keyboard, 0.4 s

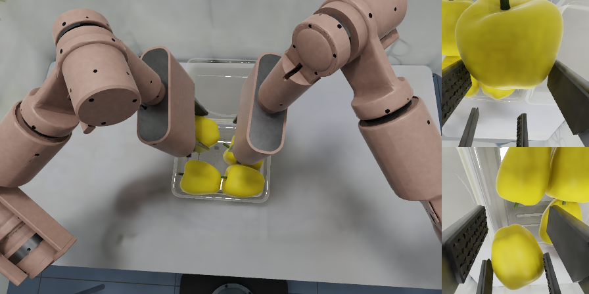R -1 584 188, -25 97 4, -15 0 -99, 51. L -75 586 200, 25 97 1, -5 0 100, 68. Camera 711, -6 96 27, 100 6 0

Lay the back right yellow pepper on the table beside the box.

R> x5 L> x4
